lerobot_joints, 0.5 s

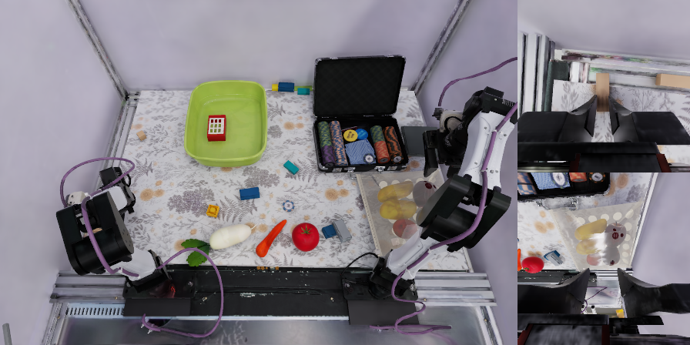R joints -30 97 96 -80 -5 -29, 267 -455 199, 19 1 -98, 0 -100 -1, 59. L joints 26 83 31 -19 -44 -62, 176 502 20, -10 73 -68, 99 12 -2, 25. Camera -182 6 950, 51 2 -86, 1 -100 -2
{"right_j1.pos": -29.7, "right_j2.pos": 97.3, "right_j3.pos": 96.2, "right_j4.pos": -80.2, "right_j5.pos": -5.4, "right_j6.pos": -28.8, "right_grip.pos": 65, "left_j1.pos": 25.6, "left_j2.pos": 83.1, "left_j3.pos": 31.3, "left_j4.pos": -18.7, "left_j5.pos": -43.9, "left_j6.pos": -62.0, "left_grip.pos": 27}

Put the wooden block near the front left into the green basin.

{"right_j1.pos": -29.7, "right_j2.pos": 97.3, "right_j3.pos": 96.2, "right_j4.pos": -80.2, "right_j5.pos": -5.4, "right_j6.pos": -28.8, "right_grip.pos": 66, "left_j1.pos": 22.3, "left_j2.pos": 77.6, "left_j3.pos": 35.9, "left_j4.pos": -31.3, "left_j5.pos": -45.0, "left_j6.pos": -64.8, "left_grip.pos": 13}
